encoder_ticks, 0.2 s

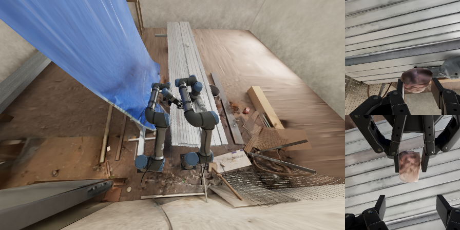R joints -82 -124 -51 88 -97 112, 548 -260 650, 4 13 -99, 97 -26 0, 68. L joints -101 -147 -32 84 -42 -265, 563 -213 600, -19 -72 -67, 97 -25 0, 40. Camera -118 -8 1564, 51 -6 -86, -5 -100 4
1110,642,1464,3046,940,3318,68,902,378,1686,3002,1566,-965,40

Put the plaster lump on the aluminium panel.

1115,643,1446,3066,940,3323,68,902,378,1686,3002,1566,-965,0
